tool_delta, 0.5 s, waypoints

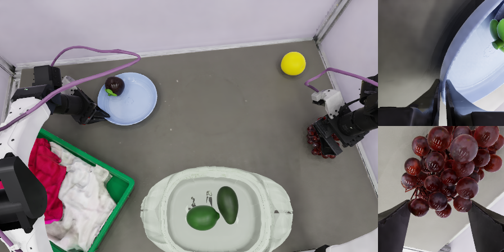R 422 689 227, -11 99 13, 84 2 54, 69. L -278 732 338, 38 86 34, 64 -51 57, 5. Camera 757, 0 93 38, 100 0 0

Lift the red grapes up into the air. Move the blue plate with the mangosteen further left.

R500500500500500500459 L501503499498501500527
